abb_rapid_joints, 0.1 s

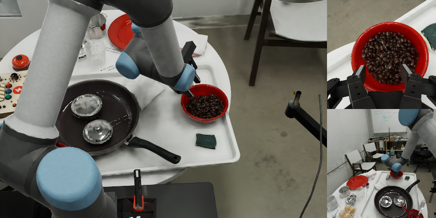R joints -212 -44 113 -170 -123 84, 492 -310 108, -15 -54 -83, -88 46 -13, 54. Camera -393 -163 1084, 63 -3 -77, -5 -100 0
MoveAbsJ [-212.3,-44.4,113.3,-169.8,-122.9,84.2], vmax, fine, tool0;
g_MoveTo 54.1;

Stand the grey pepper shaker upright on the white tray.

MoveAbsJ [-200.7,-34.3,106.8,-178.5,-133.7,68.2], vmax, fine, tool0;
